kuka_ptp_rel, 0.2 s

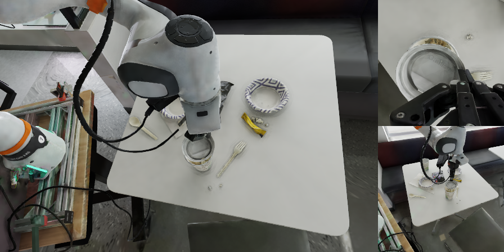R joints 14 20 -24 -118 10 136 32, 578 -99 167, -3 -2 -100, 75 66 -4, 3. Camera 587 -370 733, -8 47 -88, 97 -14 -17

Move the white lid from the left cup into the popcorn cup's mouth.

PTP_REL {A1 -0.21, A2 0.64, A3 0.12, A4 -0.19, A5 0.47, A6 0.80, A7 -0.37}
GRIP(0.3)
